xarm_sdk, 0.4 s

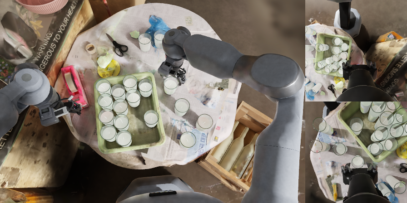R 574 -109 98, 0 0 -100, 58 82 0, 83. L 404 314 211, 0 0 -100, -25 97 0, 77. Camera 130 19 1038, 35 -3 -94, -10 -100 0
right.set_servo_cartesian([574.1, -108.9, 98.4, -179.9, -0.1, 144.6])
right.set_gripper_position(783)
left.set_servo_cartesian([403.7, 314.5, 210.8, 179.8, -0.2, -165.3])
left.set_gripper_position(733)

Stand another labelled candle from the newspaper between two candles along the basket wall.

right.set_servo_cartesian([574.5, -111.4, 78.3, -179.8, -0.1, 144.6])
right.set_gripper_position(495)
left.set_servo_cartesian([403.8, 314.5, 210.7, 179.8, -0.1, -165.3])
left.set_gripper_position(725)
